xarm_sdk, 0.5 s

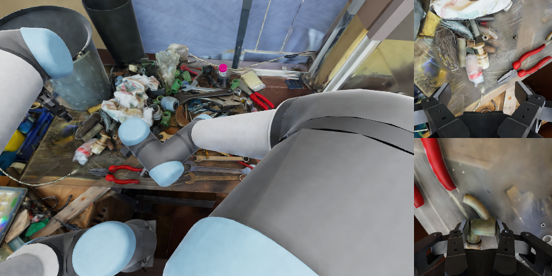R 260 164 24, 0 0 -100, 83 -56 0, 37. L 371 414 264, 0 0 -100, -66 -75 0, 85. Camera 18 1 706, 47 -5 -88, -7 -100 3
right.set_servo_cartesian([260.2, 163.9, 23.9, -179.9, 0.2, 55.7])
right.set_gripper_position(366)
left.set_servo_cartesian([371.2, 413.6, 263.9, -179.9, 0.0, -41.1])
left.set_gripper_position(849)

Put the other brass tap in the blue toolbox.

right.set_servo_cartesian([260.9, 164.6, 61.2, -179.9, 0.0, 55.7])
right.set_gripper_position(0)
left.set_servo_cartesian([371.4, 413.7, 263.7, -179.9, 0.0, -41.1])
